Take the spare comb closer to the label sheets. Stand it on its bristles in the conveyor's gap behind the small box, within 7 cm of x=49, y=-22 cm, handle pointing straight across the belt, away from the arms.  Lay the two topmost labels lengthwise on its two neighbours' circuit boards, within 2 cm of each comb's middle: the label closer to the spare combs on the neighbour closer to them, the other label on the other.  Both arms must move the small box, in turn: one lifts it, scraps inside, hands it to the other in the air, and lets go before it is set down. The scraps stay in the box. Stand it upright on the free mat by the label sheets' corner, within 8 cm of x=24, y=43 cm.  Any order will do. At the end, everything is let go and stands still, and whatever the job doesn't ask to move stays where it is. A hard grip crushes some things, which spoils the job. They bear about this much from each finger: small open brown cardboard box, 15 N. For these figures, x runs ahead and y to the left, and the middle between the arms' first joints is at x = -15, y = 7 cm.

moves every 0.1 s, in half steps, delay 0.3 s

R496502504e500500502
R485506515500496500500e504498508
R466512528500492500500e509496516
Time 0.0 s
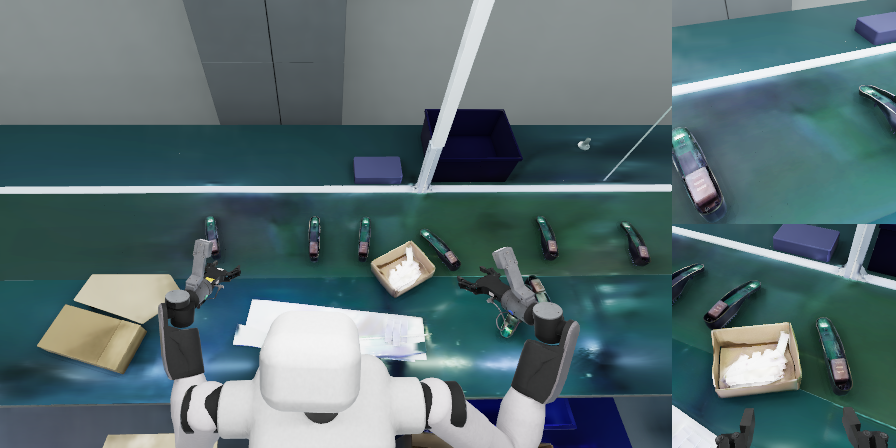C557 R604749374466559574591502540071e604753262 L421782398522560577596499472071e421771273

R450518541500488500500e513494523
R435526550500484502500e516494531
R425532554500484502500e518490535
R415540555498484500500e520488539
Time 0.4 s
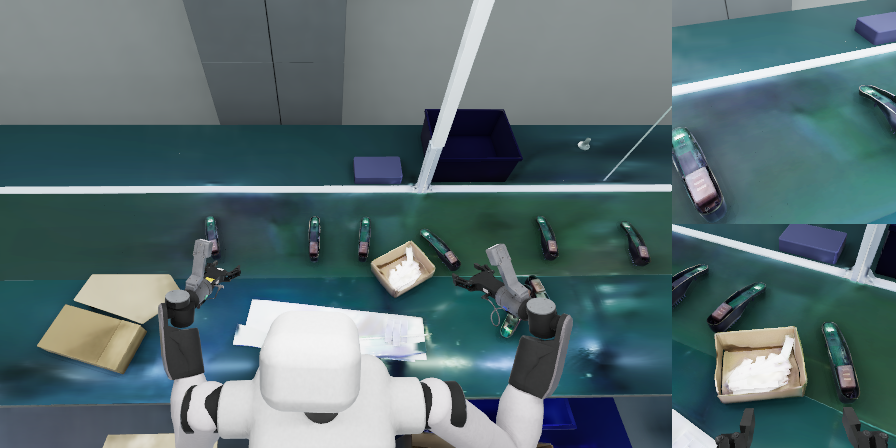C557 R599751378464559573590502543071e605752263 L421782398522560577596499472071e421771273

R409550549494484500500e522484543
R408556543492484500500e522480543
R414564535492488496500e522478541
R421570527490490495500e520476539
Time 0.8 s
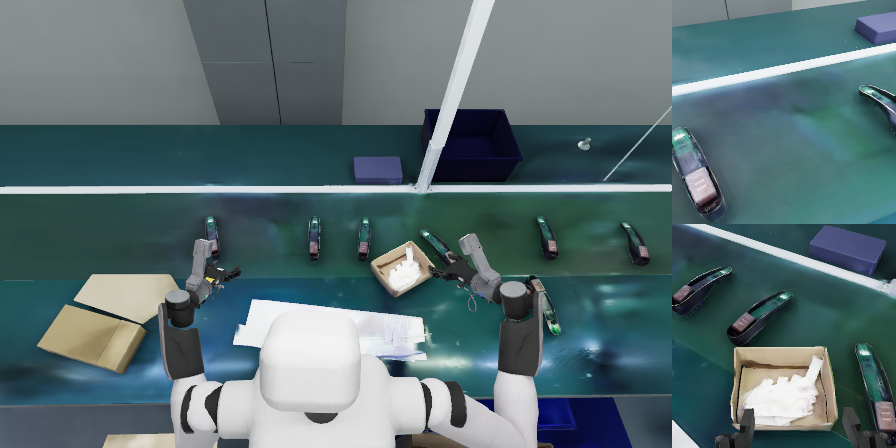C557 R584758389456559568585503553071e609750270 L421782398522560577596499472071e421771273

R429576516488492495500e520476537
R446578507488496495500e518474533
R460580498488498493500e518474527
R473578491487500491500e515476523
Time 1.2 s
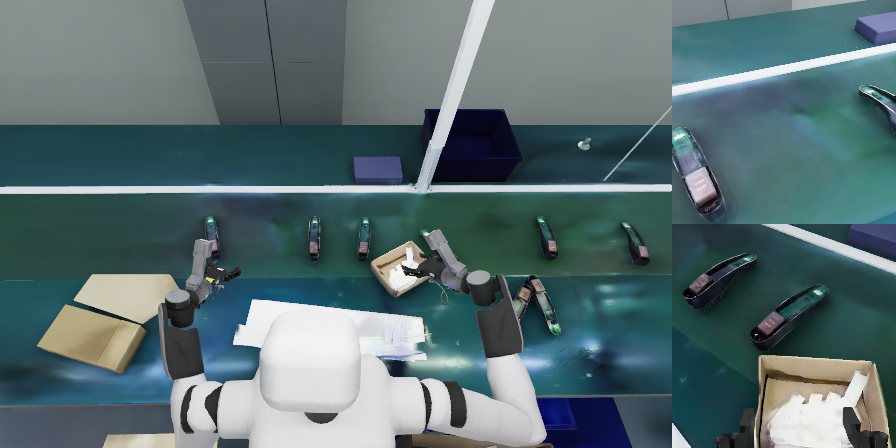C557 R566771395452563560581506558071e613746278 L421782398522560577596499472071e421771273

R483570489487502491500e513478521
R493558488490502493500e511482517
R499542490492502494500e507486512
R502526494494502496500e504490508
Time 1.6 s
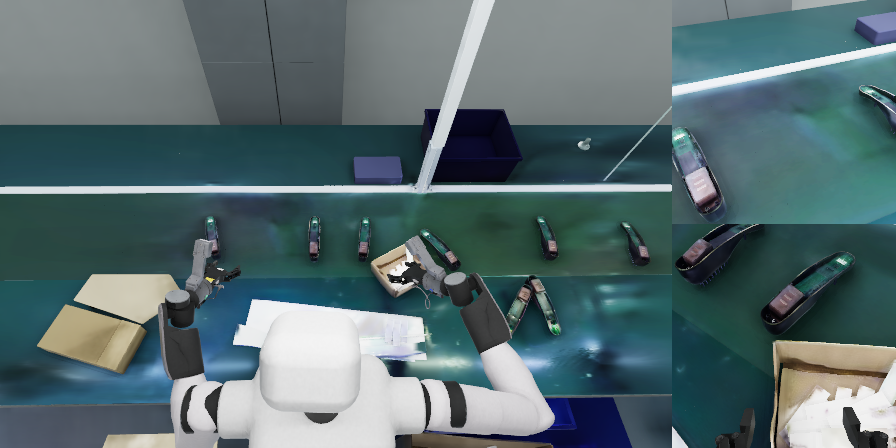C557 R559787395455571555581507558071e616742283 L421782398522560577596499472071e421771273

R502510498e502496504
hold
hold
hold
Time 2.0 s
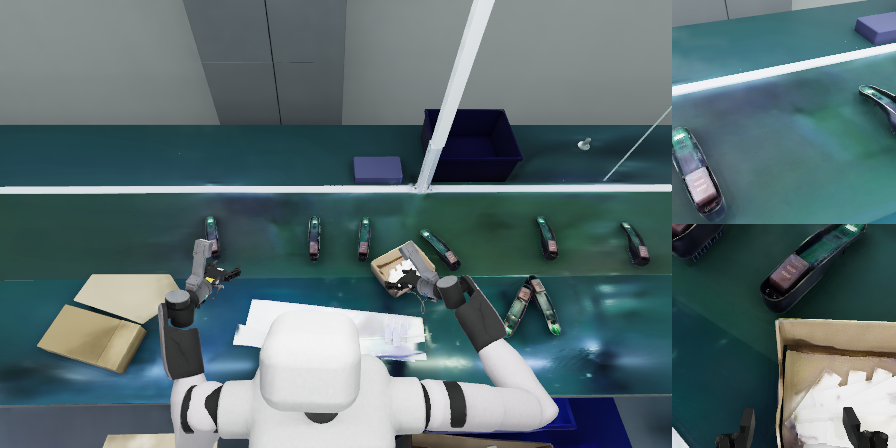C557 R558795393458575551582508557071e617739285 L421782398522560577596499472071e421771273

hold
R496506502502500498494
R488512505502500498494
R478514503500500502488
R478514503500500502488
R480516503500500500488
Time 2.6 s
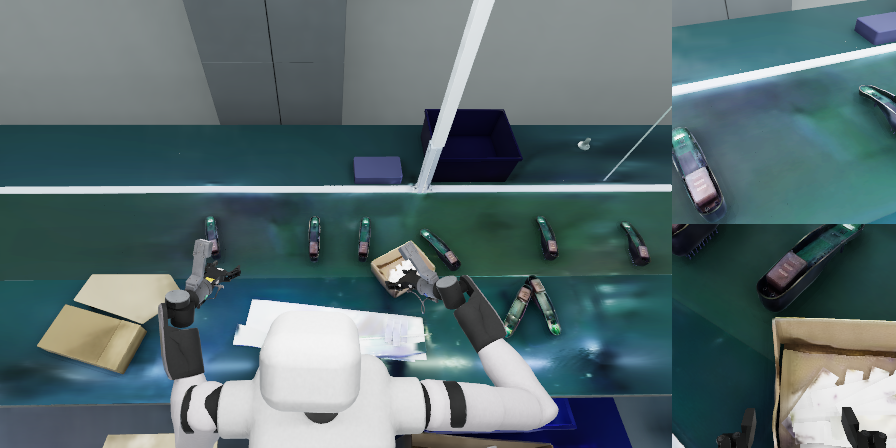C557 R558796393459575552582506556067e617740285 L421782398522560577596499472071e421771273

R480516503500500500488
R480514505500500500488
R480514505500500500488
R480516509500500502488
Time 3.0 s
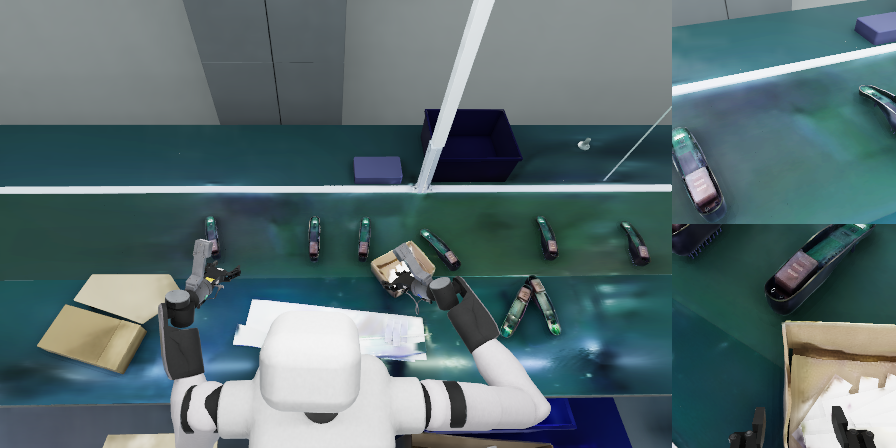C557 R554799394459575552582506556051e615743287 L421782398522560577596499472071e421771273

R485518511500500502488
R490510507500500500489
R490510507500500500493
R489512511
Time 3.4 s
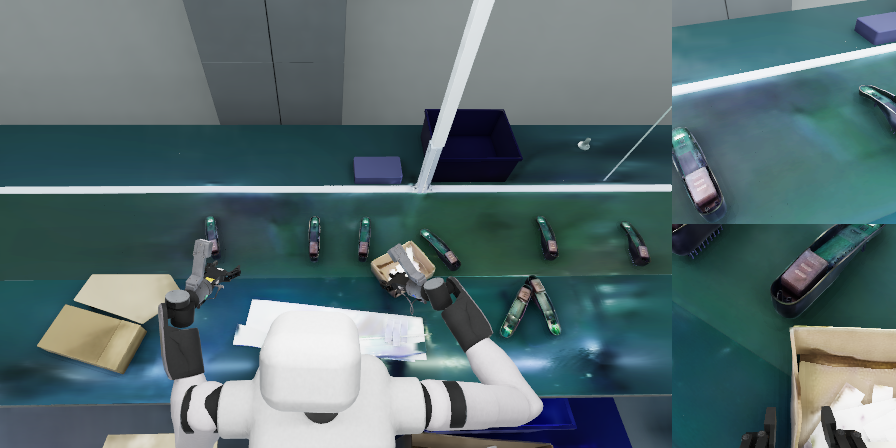C557 R551802395459575552582506556034e613746288 L421782398522560577596499472071e421771273

R490512509
R494504504500498502494
R496500502500498502494
R498500502500500500488
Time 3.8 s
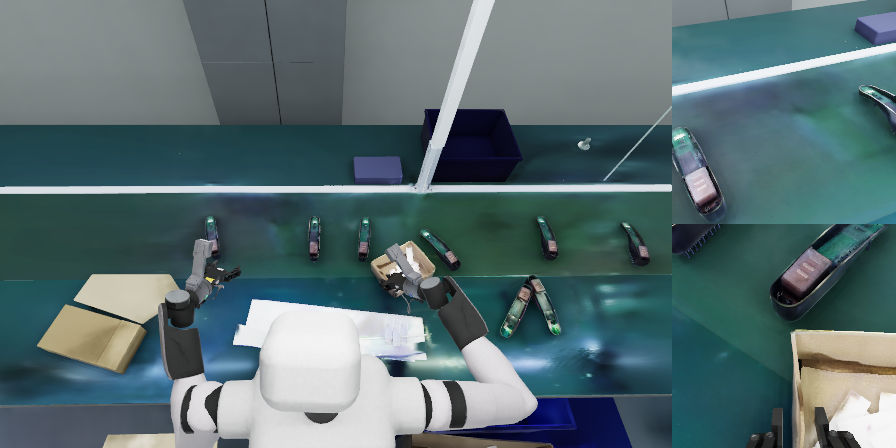C557 R550804397459575552583506556025e611748290 L421782398522560577596499472071e421771273

R498500500500500500490
R498500500500500500491
hold
hold
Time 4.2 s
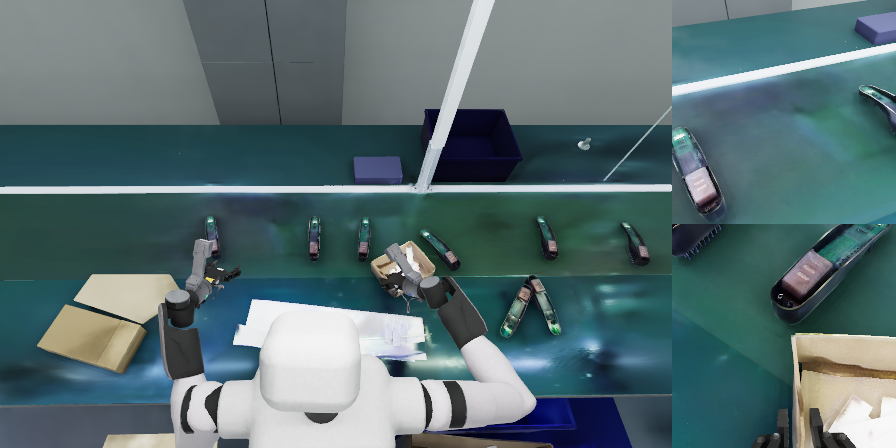C557 R549805398458575552582507557014e611748291 L421782398522560577596499472071e421771273

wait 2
R500492500
R500482500
R500476500
R502474502
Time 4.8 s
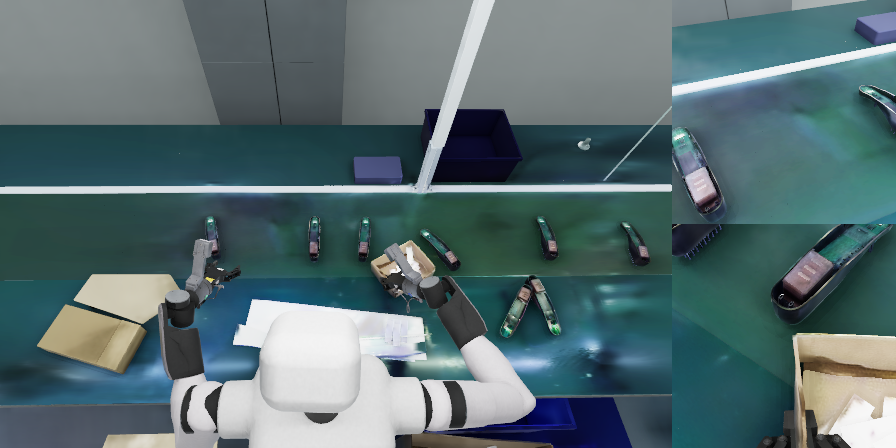C557 R549805397458575551582507557007e611748291 L421782398522560577596499472071e421771273

R502476502
R502474502
R502474502
R502474504
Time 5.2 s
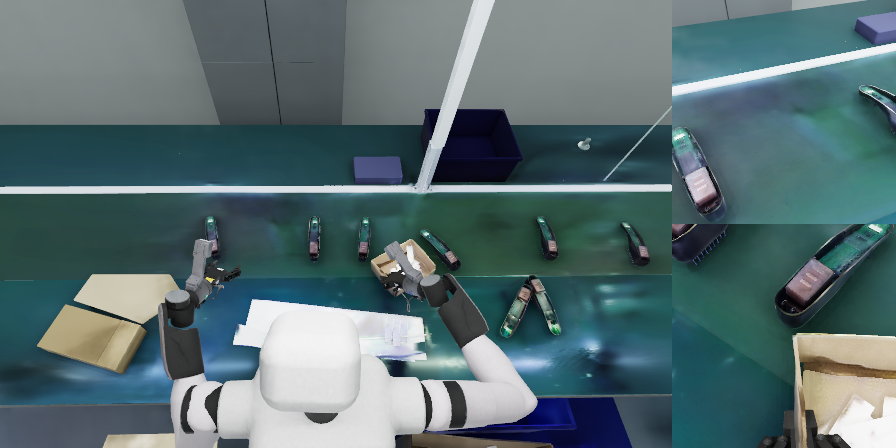C557 R549801397458575551582507557007e611747291 L421782398522560577596499472071e421771273

R500484504
R500492502
hold
hold
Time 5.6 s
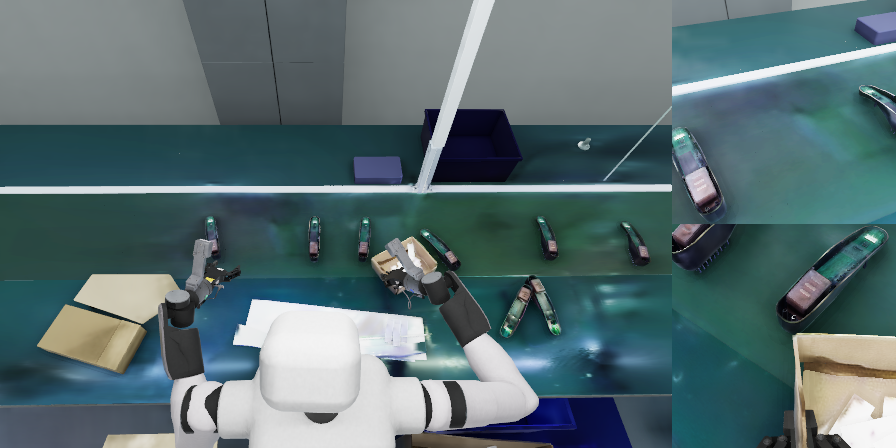C557 R549797397458575551582507557007e612747291 L421782398522560577596499472071e421771273

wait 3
R498498500e500500500
R484492503502502502500e496504504
R466484504504506502500e492508508
R448478501504506504500e489512513
R438472496502506506500e487514515
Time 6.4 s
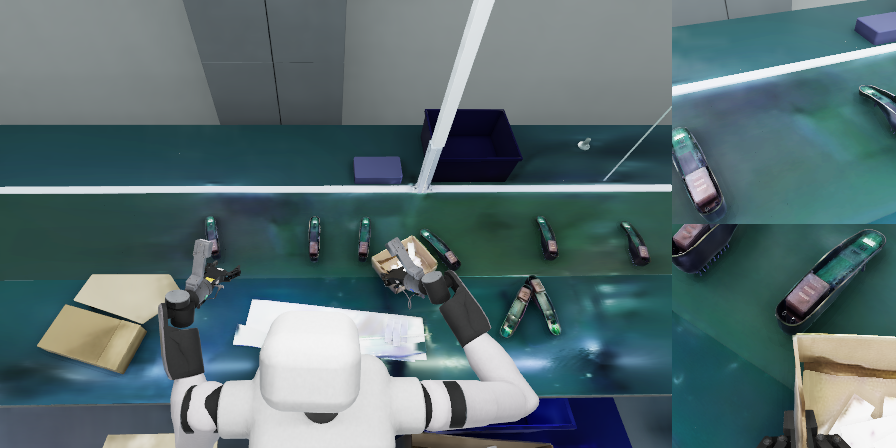C557 R549796398459575552583507556007e612747291 L421782398522560577596499472071e421771273

R433470492502506504500e483514519
R431468486502504502500e483516519
R433468480502504502500e481516519
R437468476e483514519
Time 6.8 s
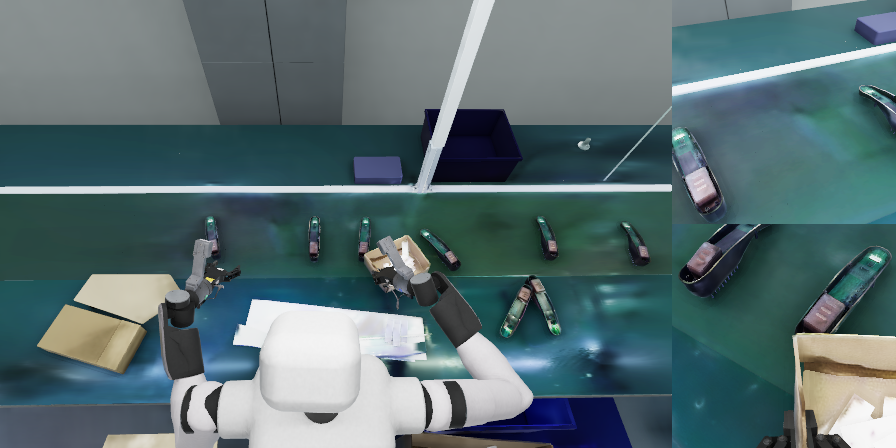C557 R540792397461573556586507551007e610749293 L421782398522560577596499472071e421771273

R442472473500500500500e483512519
R455476477e485510519
R465480480502498498500e489506515
R479488487e493504510
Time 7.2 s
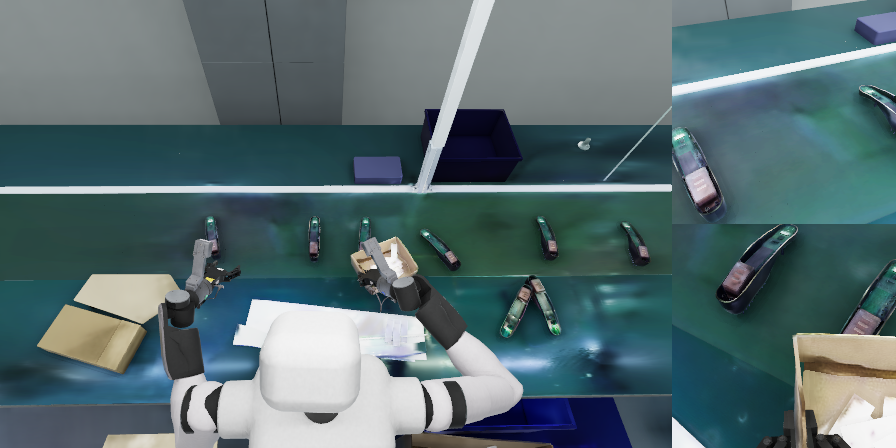C557 R528787393463573557588508548007e606751297 L421782398522560577596499472071e421771273

R488494495e496502506
R496498500
hold
hold
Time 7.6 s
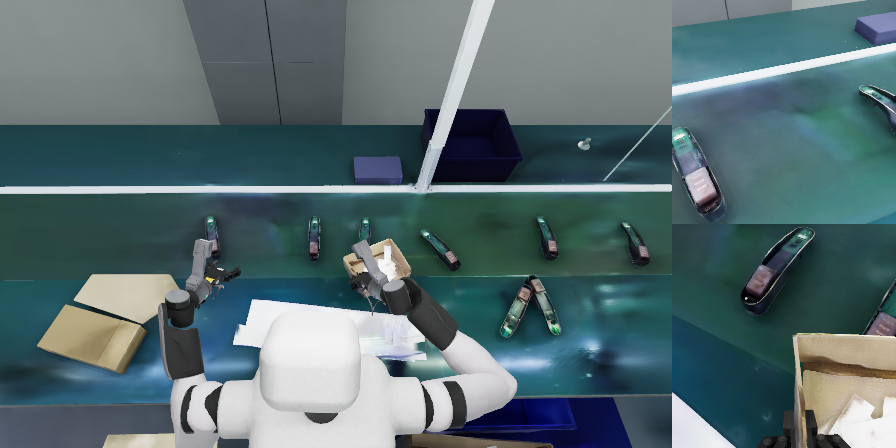C557 R522784390463573558588506548007e605753299 L421782398522560577596499472071e421771273

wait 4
L512502505500502498500e502502506
L547508521498510492500e507504526
L599512542497518482500e517508553
L646510558495528476500e526508577
L690502563493538476500e532504598
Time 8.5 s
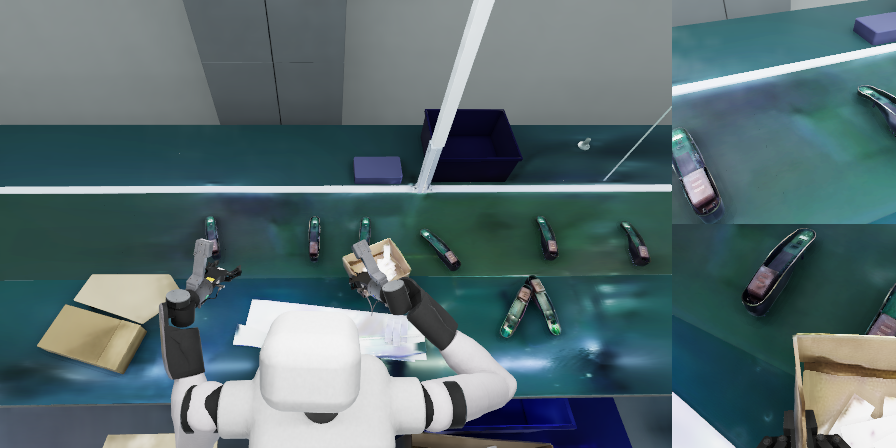C557 R522783390463573558587506548007e604753299 L423783399524560576596498471071e422771275

L720486564493546478500e537494616
L741472552493552482500e541482626
L742462534493556490500e543470630
L733456513494556498500e543456628
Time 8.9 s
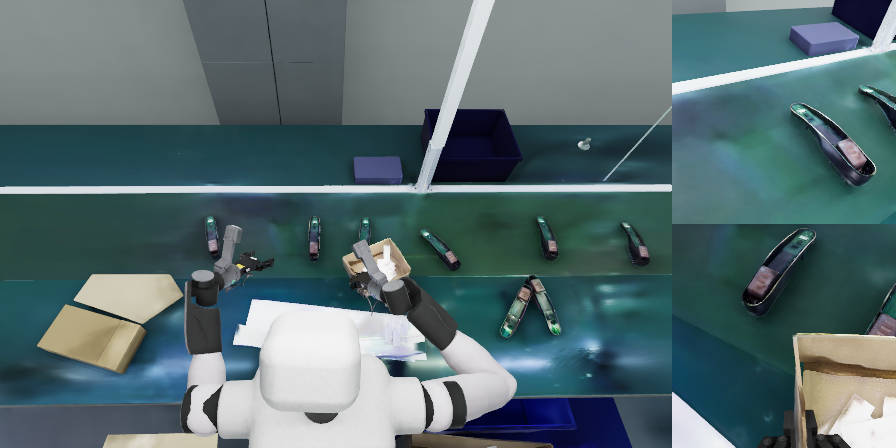C557 R522783390463573558587506548007e604753299 L454785410549558565586482451071e427772290

L706458496494552506500e543444620
L673464486497548514500e540438608
L635472482499540520500e535436592
L597480484501532520500e530440572
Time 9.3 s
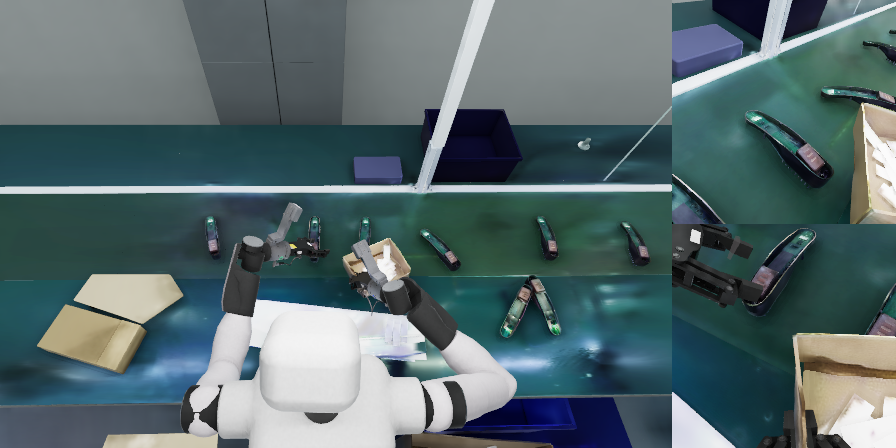C557 R522783390463573558587506548007e604753299 L502779414573557538560474424071e435766314

L563490488501522516500e523452551
L534496496501512512500e514470531
L514498497500506506500e507486514
hold
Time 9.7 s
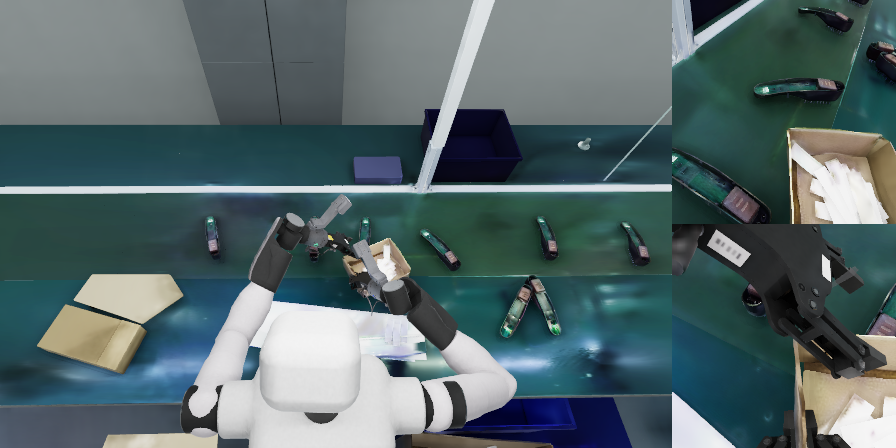C557 R522783390463573558587506548007e604753299 L527774411573566518541479411071e441755330

hold
hold
hold
L508512502500500500494
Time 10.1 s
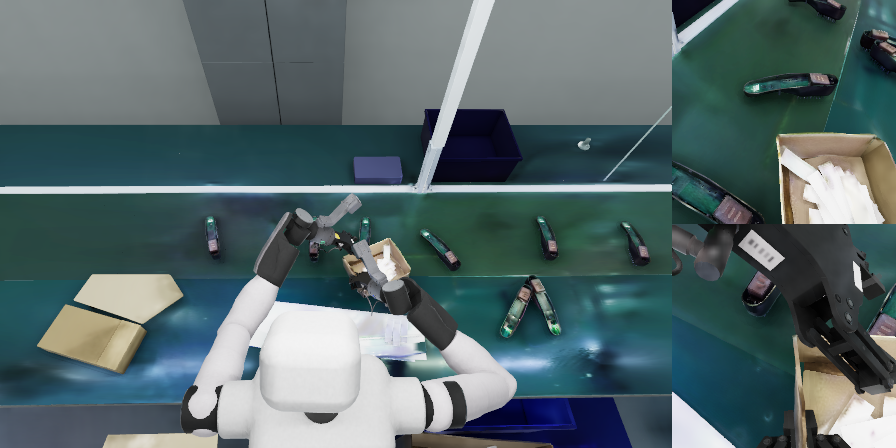C557 R522783390463573558587506548007e604753299 L530774410571569515538480410071e443751334

L516524503500500500494
L518530503498500500488
L516530501498500500488
L512522501500498500488
L510518501500498500488e494496502
L510514501500500500488e492492506
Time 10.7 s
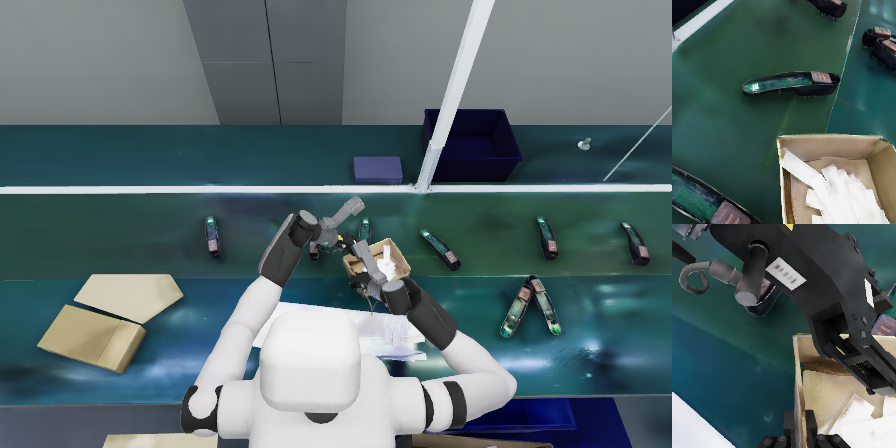C557 R522783390463573558587506548007e604753299 L533778411571569515538480410060e445752334

L504514504500500502488
L508510504500500500488
L510508501500500500488
L510508501500500500490
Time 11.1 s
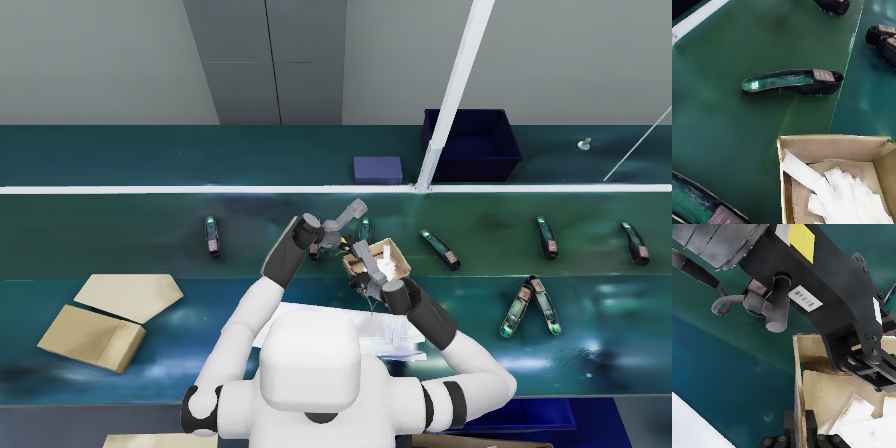C557 R522783390463573558587506548007e604753299 L535781411571569515539480410043e446751334

L508506502500500500494
L504504502500500500488e490492507
L500500502500500500488e488492507
L494502504502500502488
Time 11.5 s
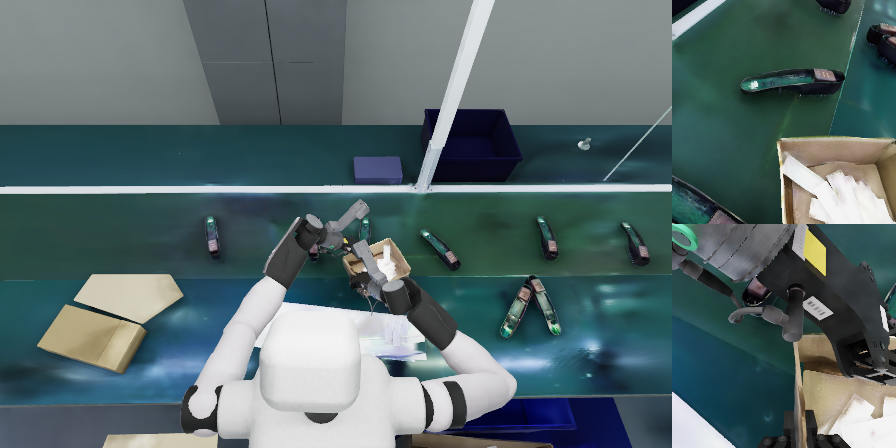C557 R522783390463573558587506548007e604753299 L537783411571569515538480410028e447751334

L496502502500500500490
L498502500500500500492
hold
hold
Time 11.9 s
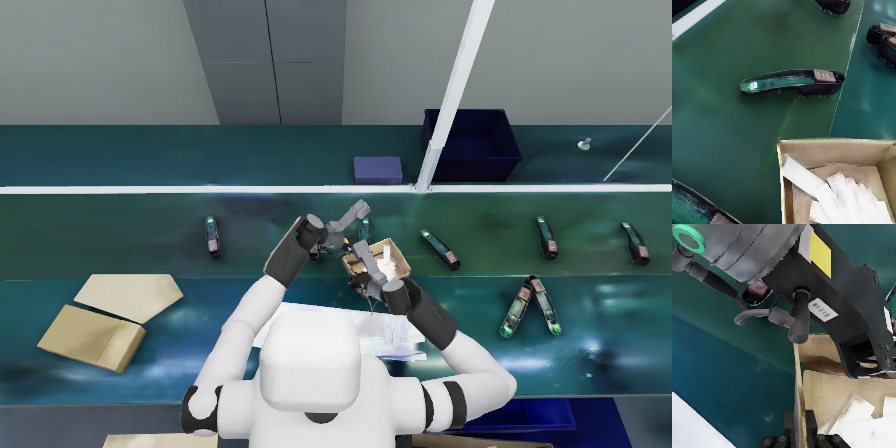C557 R522783390463573557587506548007e604753299 L537783412571569515538480410012e446750335

hold
hold
L502498498500500500506
hold
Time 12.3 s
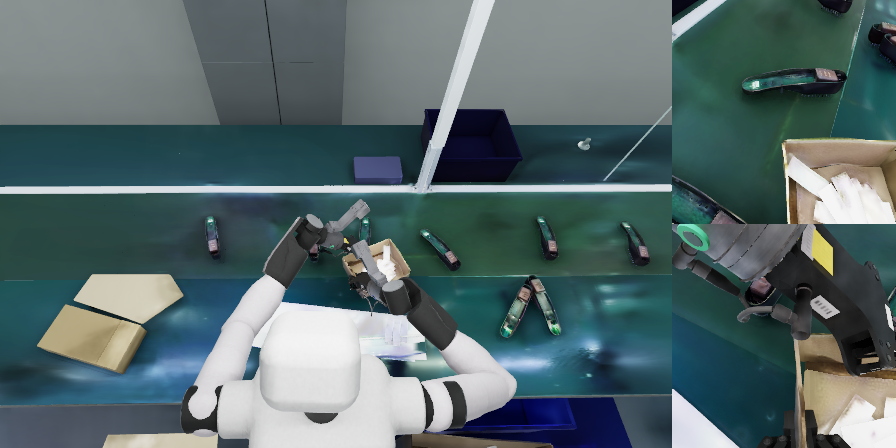C557 R521784389462573557587507549007e604753299 L537783412571569515539480410006e446750335

hold
hold
R502500500500502500526
R502500500500502500526
R500492492498498500517e519478509
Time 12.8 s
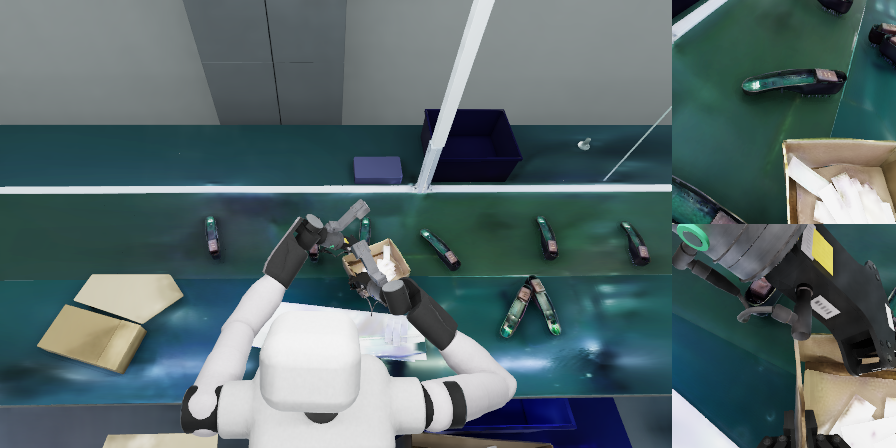C557 R521783389462573557587507549007e604752299 L537783412571569515539480410006e446750335

R499486486e525468509 L498502504
R507476490 L498502504
R503478488 L498502504
R503478488 L498500502
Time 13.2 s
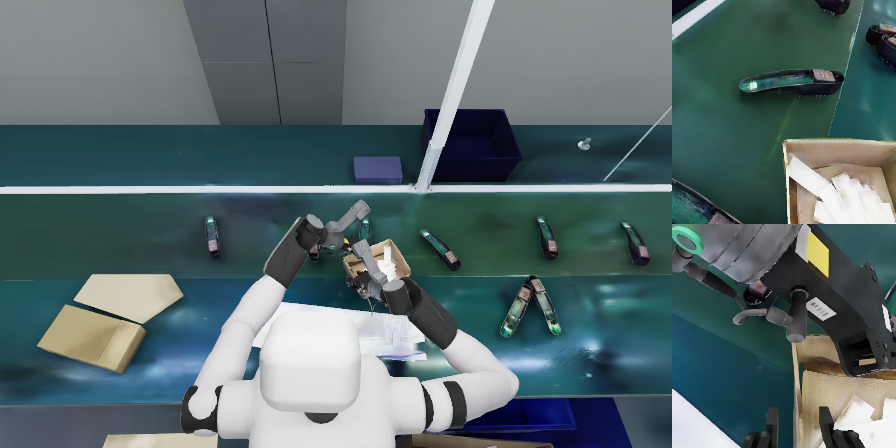C557 R522783389463573557588507548032e606751300 L537783411571569515538480410006e446750335

R503478488e522470505
R501478490e525464509
R504476492
R502474492
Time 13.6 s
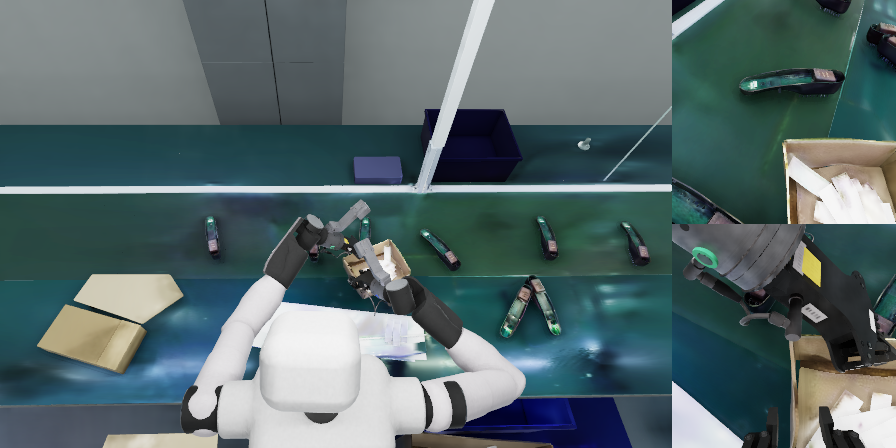C557 R524778387463573557587507548032e609747300 L537783411571569515538480410006e446750335

R500474492
R500484496e510482505
R498494496e508484504
R498500496
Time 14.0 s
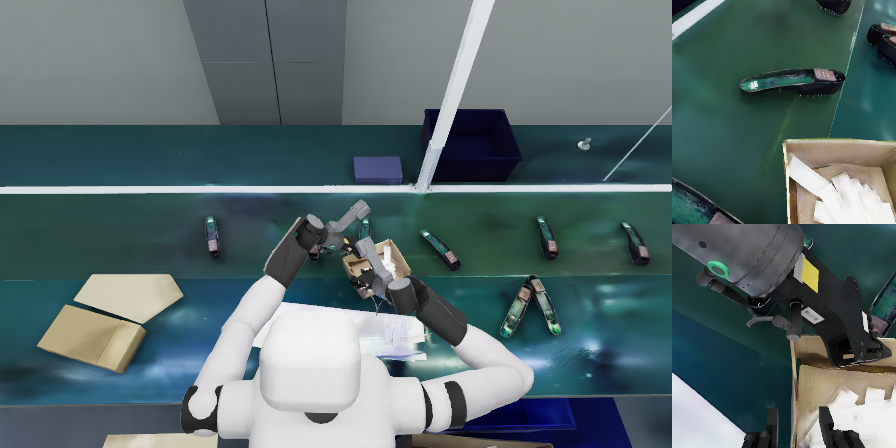C557 R525774386463574557588506548032e611743302 L537783411571569515538480410006e446750335

R496500494
R496502494
R496502494
R496502496
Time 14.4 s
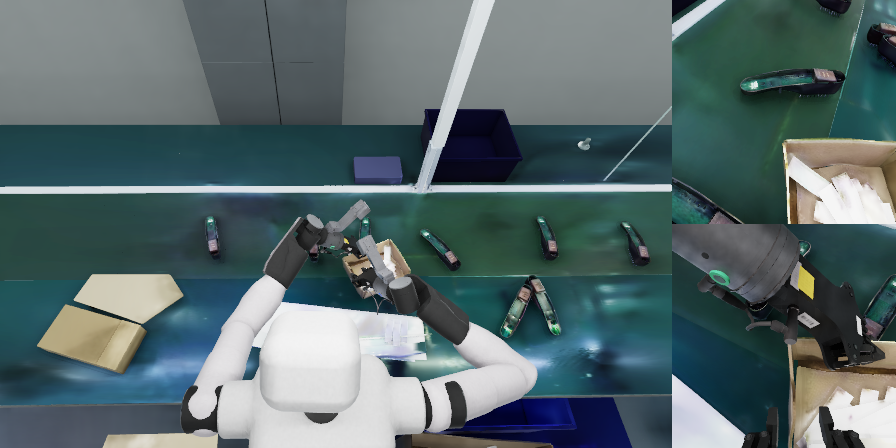C557 R525772386464573558588506548032e613741302 L537783412571569515538480410006e446750335

R498500496
hold
hold
hold
hold
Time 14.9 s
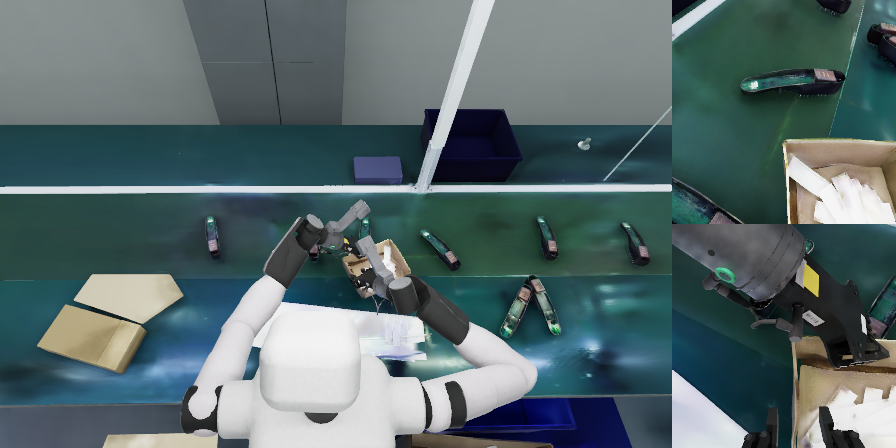C557 R524772385463573557587506548032e613741302 L537783412571569515538480410006e445751334

L470500498500494500500
L440500497500488500500
L424502496500484500500
L456500495500492498500
L458500494500492498500
L444498493500488500500
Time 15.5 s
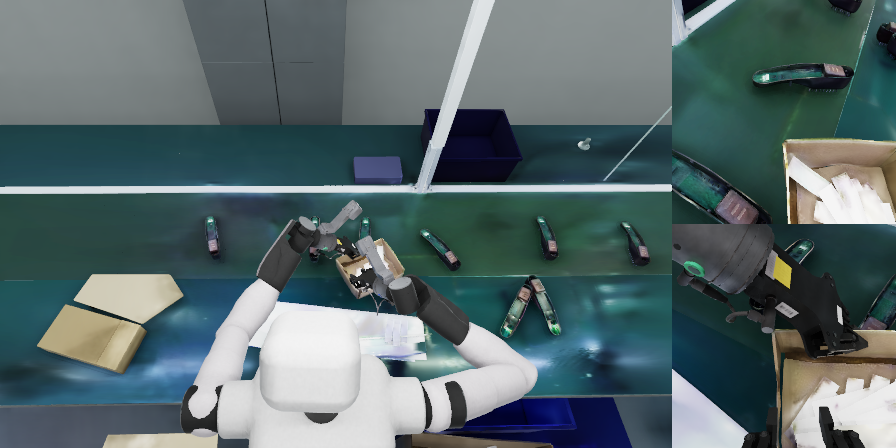C557 R524772385463573557587506548032e613741302 L529783411569569519544481412006e441753332

L426502494498486500500e450516471
L458500494498492498500e465506484
L454502499500492500500
L442498493500488500500
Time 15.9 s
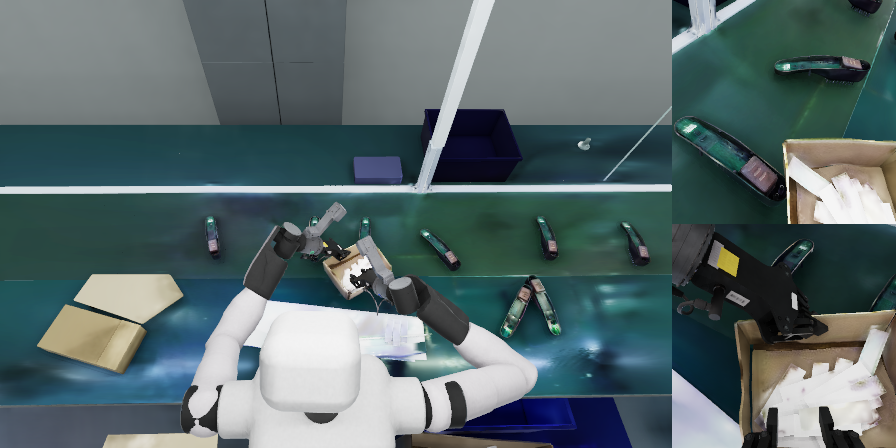C557 R524772385463573557587506548032e613741302 L518783411568569524550480416006e434757326

L424502494500484500500
L458500494500492498500
L458502494500492500500
L444498493500488500500
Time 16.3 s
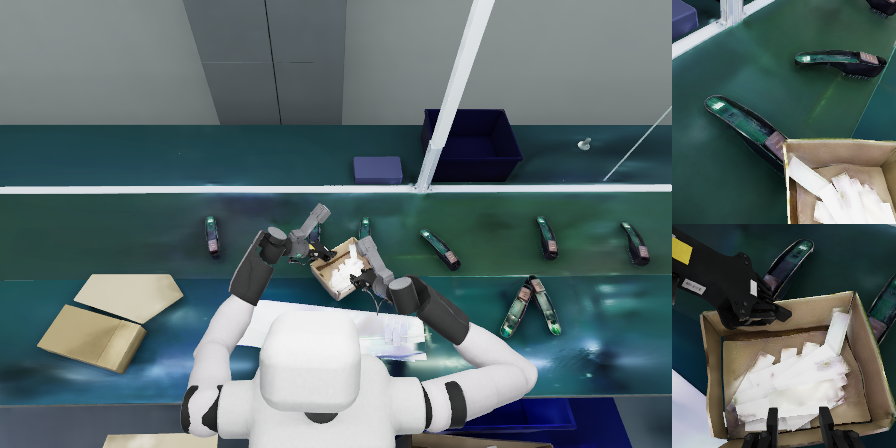C557 R524772385463573557587506548032e613741302 L506783410566569530557480420006e427759322

L426502494498486500500
L456502497498492498500
L454500495500492500500
L443498491500488498500
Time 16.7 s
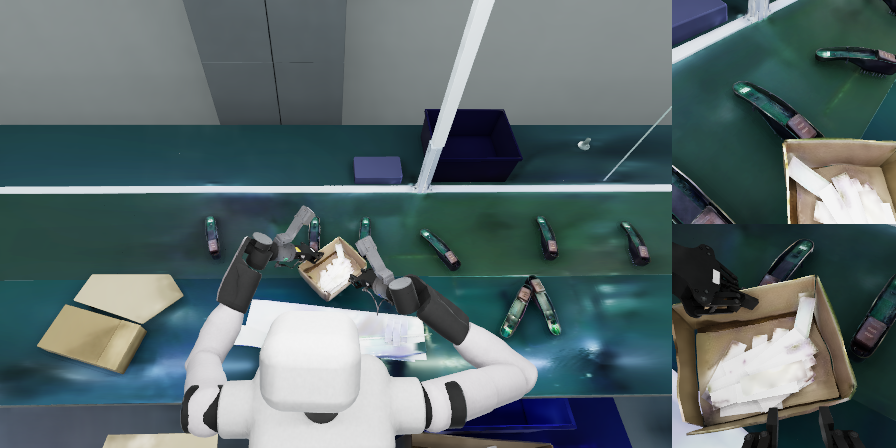C557 R524772385463573557587506548032e613741302 L495783409563569535563481425006e422761316

L425500492500484500500
L456502495500492500500
L457502492500492500500
L443500487500488498500
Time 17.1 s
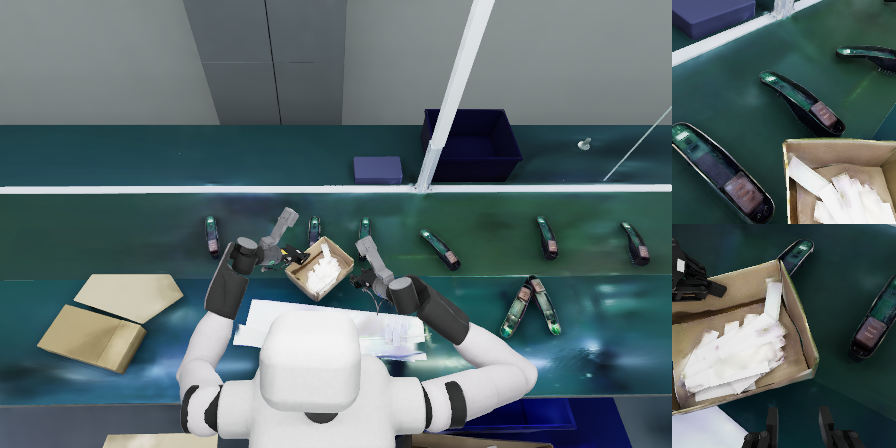C557 R524772385463573557587506548032e613741302 L484783408560569540569480430006e417763310

L427502486498484498500e466498460
L429502482498484500500e468498458
L427504480500486502500
L431502478500486500500
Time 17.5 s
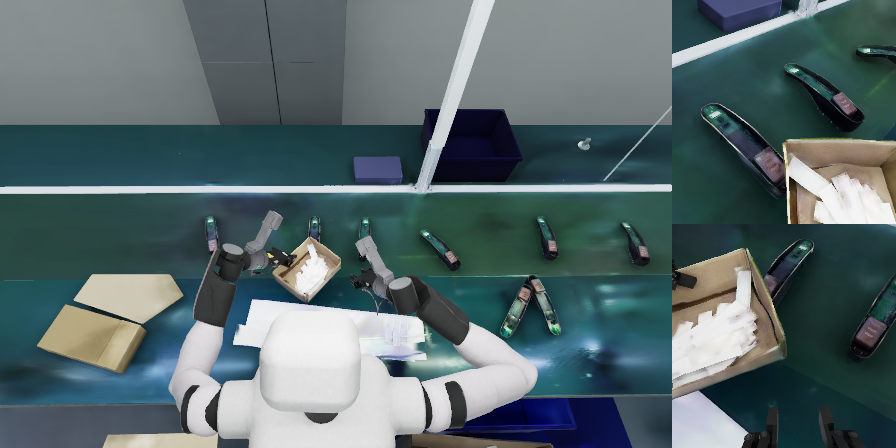C557 R524772385463573557587506548032e613741302 L473783407557569544574480436006e413763304

L431504476500484500500
L432502474500484498500
L432504472498484498500
L432504470498484500500
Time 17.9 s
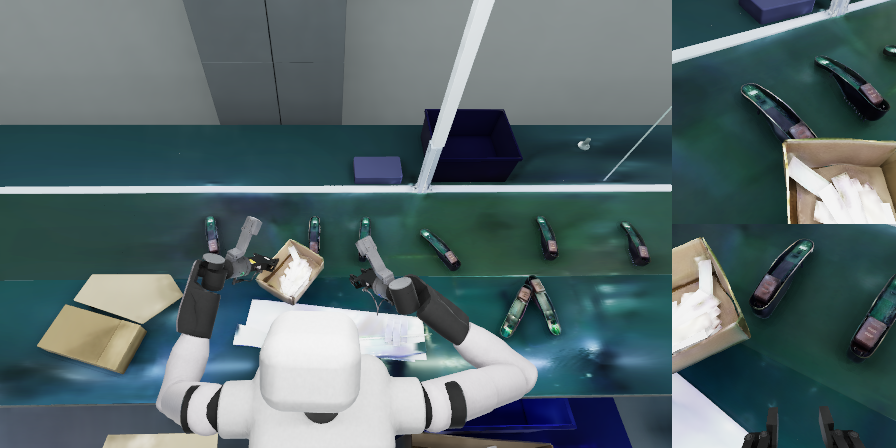C557 R524772385463573557587506548032e613741302 L458783403552569551581481444006e408763295

L434504466500484500500
L434504466500484500500
L461504478500490500500e484490465
L461502478500490500500e482488465
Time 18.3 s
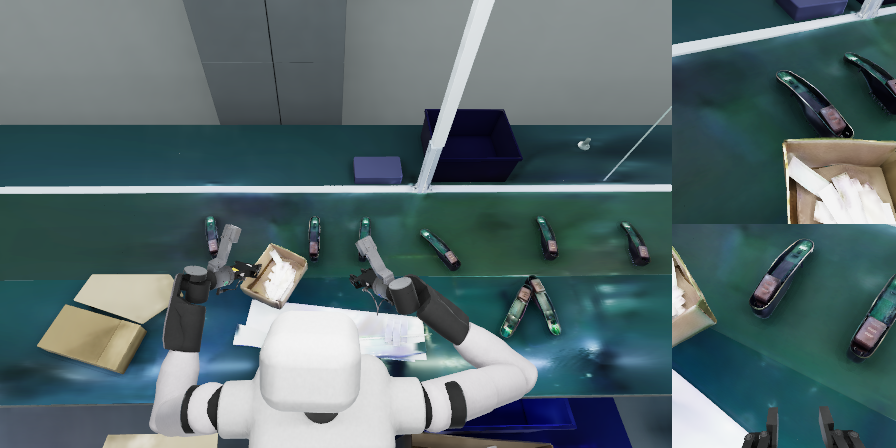C557 R524772385463573557587506548032e613741302 L444784397546569556586480454006e406764285

L446504469498488500500
L434504466498484500500
L461502478500490500500
L463502478500492498500
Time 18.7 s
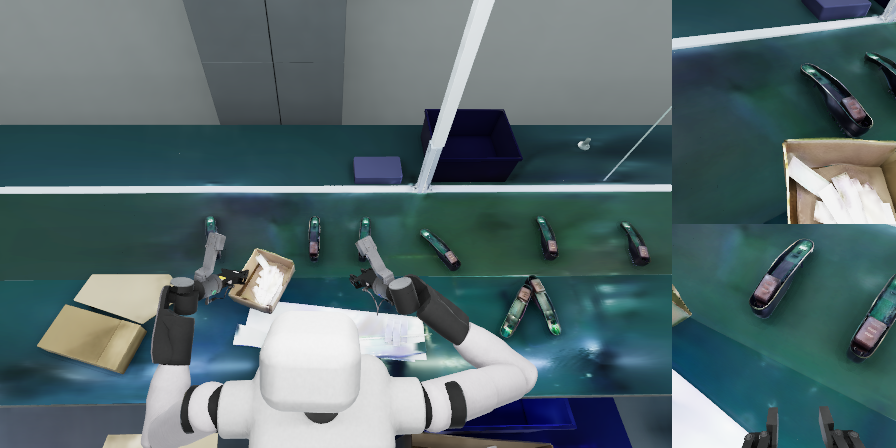C557 R524772385463573557587506548032e613741302 L434784392541569560590480461006e404763276

L450502471500488498500
L436504466500484500500
L463502478500490498500e490484465
L463502478500490498500e488482467
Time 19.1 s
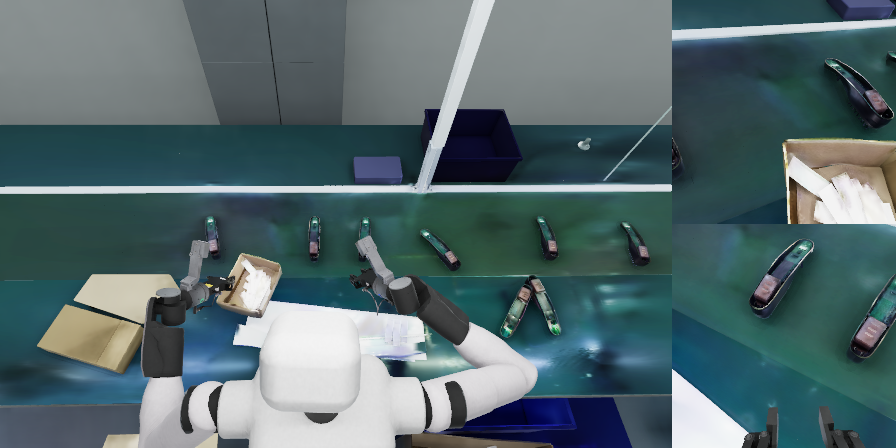C557 R524772385463573557587506548032e613741302 L424784387535569563593480469006e404762269

L444504469500488502500
L434506464500484500500
L463504478500490498500
L463502478500490498500
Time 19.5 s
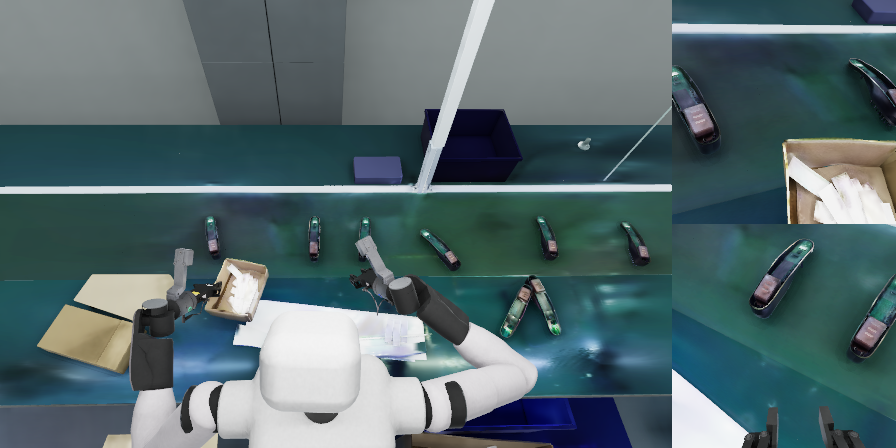C557 R524772385463573557587506548032e613741302 L414785382530569566595480477006e403759261

L448500471500488498500e496482466
L436504466500484500500e496478460
L457506476498490502500
L461514476498490498500
